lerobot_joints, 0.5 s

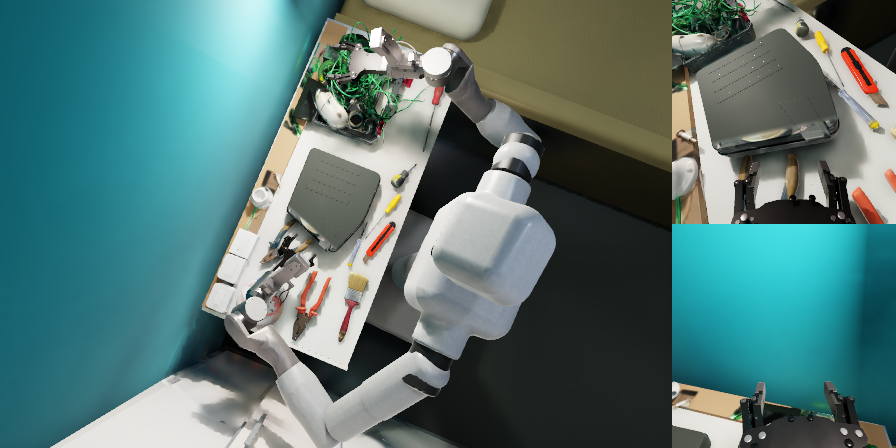R joints -14 30 29 -125 26 41 25, 470 -342 252, 93 25 -28, 26 -96 3, 70. L joints -33 50 49 -87 -16 -14 -72, 357 106 59, -18 -78 -61, -91 37 -21, 69. Camera 233 152 1397, 5 -11 -99, -90 -43 0
{"right_j1.pos": -14.1, "right_j2.pos": 30.1, "right_j3.pos": 28.5, "right_j4.pos": -124.6, "right_j5.pos": 26.0, "right_j6.pos": 41.2, "right_j7.pos": 25.4, "right_grip.pos": 100, "left_j1.pos": -33.2, "left_j2.pos": 49.8, "left_j3.pos": 49.3, "left_j4.pos": -87.2, "left_j5.pos": -16.4, "left_j6.pos": -14.2, "left_j7.pos": -72.4, "left_grip.pos": 98}

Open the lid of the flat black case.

{"right_j1.pos": -14.1, "right_j2.pos": 30.1, "right_j3.pos": 28.5, "right_j4.pos": -124.6, "right_j5.pos": 26.0, "right_j6.pos": 41.2, "right_j7.pos": 25.4, "right_grip.pos": 99, "left_j1.pos": -33.1, "left_j2.pos": 45.7, "left_j3.pos": 51.3, "left_j4.pos": -84.5, "left_j5.pos": -13.6, "left_j6.pos": -14.0, "left_j7.pos": -70.3, "left_grip.pos": 100}
